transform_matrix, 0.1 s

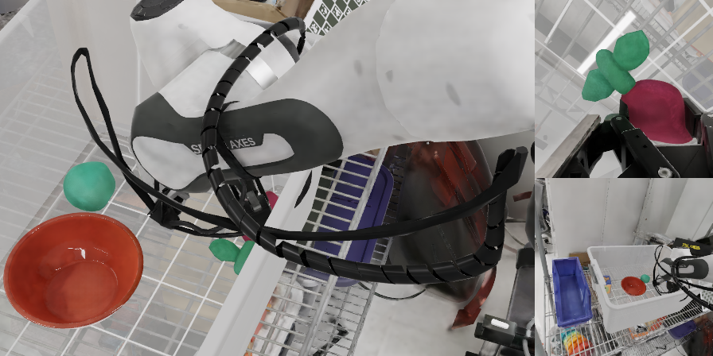R 657 -181 29, -28 -5 -96, 67 -72 -16, 53. Camera 407 385 845, 25 -59 -76, -92 -39 0
matrix: 0.683 0.674 -0.280 0.657 0.690 -0.722 -0.053 -0.181 -0.238 -0.157 -0.958 0.029; gripper: 0.053

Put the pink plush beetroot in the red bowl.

matrix: 0.684 0.676 -0.274 0.659 0.690 -0.721 -0.054 -0.182 -0.234 -0.152 -0.960 0.024; gripper: 0.013
